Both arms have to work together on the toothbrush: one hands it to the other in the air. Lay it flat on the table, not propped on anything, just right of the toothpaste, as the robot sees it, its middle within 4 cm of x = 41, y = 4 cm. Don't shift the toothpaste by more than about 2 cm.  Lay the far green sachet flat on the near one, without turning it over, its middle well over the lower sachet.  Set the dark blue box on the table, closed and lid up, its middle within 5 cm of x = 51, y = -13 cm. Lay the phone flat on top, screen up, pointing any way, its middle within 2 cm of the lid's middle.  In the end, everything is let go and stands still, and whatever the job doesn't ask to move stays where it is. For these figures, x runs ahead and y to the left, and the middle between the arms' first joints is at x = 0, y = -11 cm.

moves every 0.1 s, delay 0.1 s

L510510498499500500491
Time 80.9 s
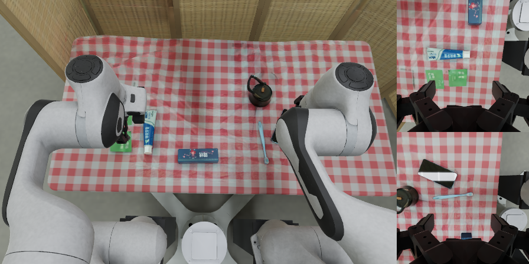C573 R573697312501600501497501400085e571614193 L446697316499600501501501400085e446614197

L520520497498500500491
L531531495498500500494
L538540495
L539543494
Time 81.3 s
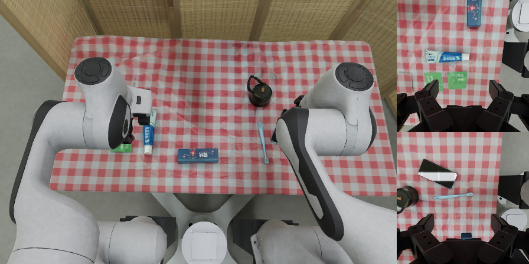C573 R573697312501600501497501400085e571614193 L450700316499600501501501400076e446614197

L539543493
L538542493
L538542493
L529532494
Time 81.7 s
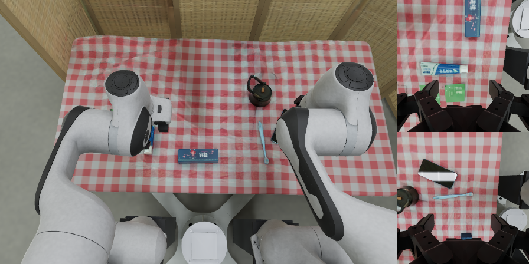C573 R573697312501600501497501400085e571614193 L461711314499600500500500400076e446612200

L529532494
L530534494
L535538493
L528532493
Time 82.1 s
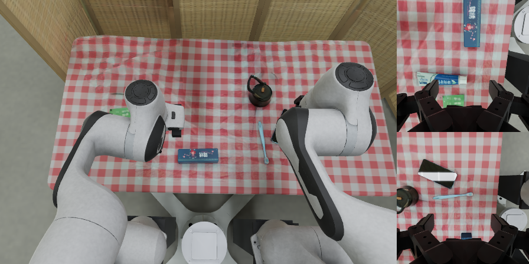C573 R573697312501600501497501400085e571614193 L467718313499600500500500400076e446611204

L529534492
L530535493
L535538493
L528532493
